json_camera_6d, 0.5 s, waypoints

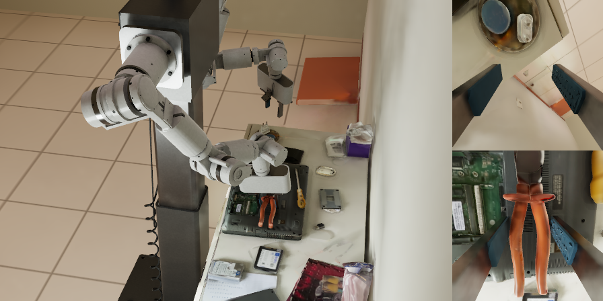R 138 175 2165, 15 64 76, 98 0 -20, 48. L 183 -158 2554, 3 65 76, -67 -55 50, 59. Base. Camera 1453, 0 -82 -58
{"right": {"position": [0.138, 0.175, 2.165], "rotation": [0.132, -0.771, 0.624, 0.979, 0.005, -0.202], "gripper": 0.048}, "left": {"position": [0.183, -0.158, 2.554], "rotation": [-0.745, 0.521, -0.416, -0.666, -0.555, 0.499], "gripper": 0.059}, "base": [0.000, 0.000, 0.000]}

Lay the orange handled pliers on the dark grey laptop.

{"right": {"position": [0.140, 0.176, 2.170], "rotation": [0.133, -0.776, 0.617, 0.978, 0.002, -0.208], "gripper": 0.064}, "left": {"position": [0.183, -0.158, 2.554], "rotation": [-0.745, 0.522, -0.415, -0.666, -0.554, 0.499], "gripper": 0.060}, "base": [0.000, 0.000, 0.000]}
